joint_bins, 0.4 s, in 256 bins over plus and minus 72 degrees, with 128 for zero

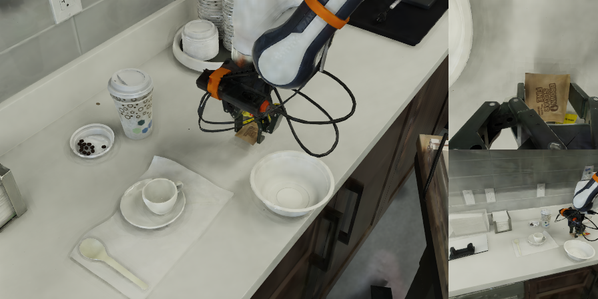R joints 4 12 -17 -139 7 152 99, 483 -116 38, 1 0 -100, 89 -45 1, 50. Camera 407 663 754, 12 -70 -70, -99 -16 0

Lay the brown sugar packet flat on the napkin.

129 128 127 128 128 128 128 141
